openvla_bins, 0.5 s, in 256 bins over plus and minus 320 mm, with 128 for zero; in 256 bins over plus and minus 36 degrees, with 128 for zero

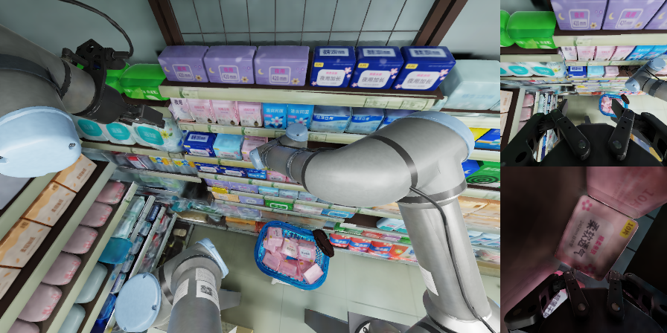R 199 -236 969, 4 -76 64, -55 -56 -62, 58. L -261 -110 507, 19 9 98, 97 12 -20, 88. Camera 764, -10 -55 -83

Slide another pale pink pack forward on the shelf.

127 130 126 128 128 128 167 128 128 128 128 128 128 255
